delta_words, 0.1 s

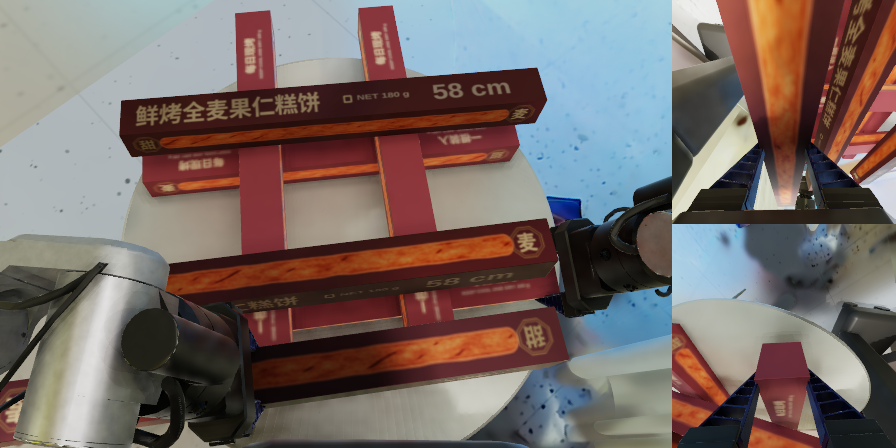R 311 833 235, -21 97 13, 13 16 -98, 56. L -71 646 72, 19 98 2, -14 0 99, 52. Camera 901, 2 93 36, 100 -2 0

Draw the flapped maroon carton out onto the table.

R right 0 tipaway 0 close 6 L right 22 down 5 near 18 cw 1 close 6
